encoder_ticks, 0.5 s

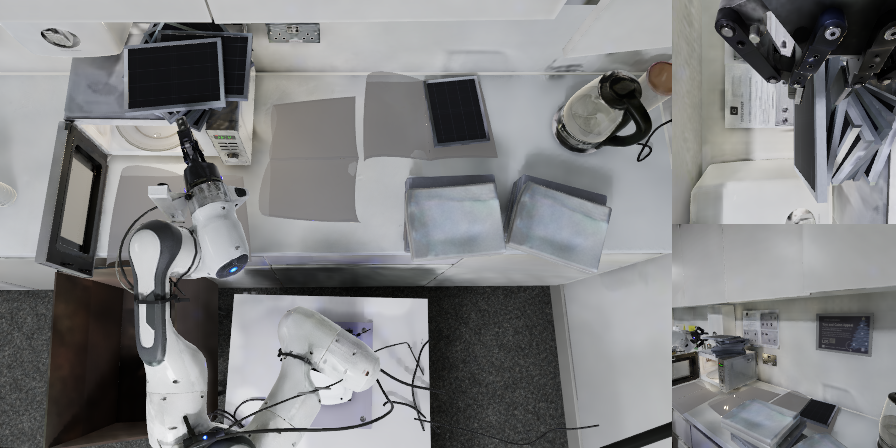R joints -31 -71 61 -142 126 157 22, 448 323 412, 91 40 -11, -11 -1 -99, 34. Camera -14 3 1410, 25 -1 -97, 3 -100 2
1695,1238,2738,438,3477,3833,2296,34

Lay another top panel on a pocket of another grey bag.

1530,1119,2843,492,3716,3779,2218,33
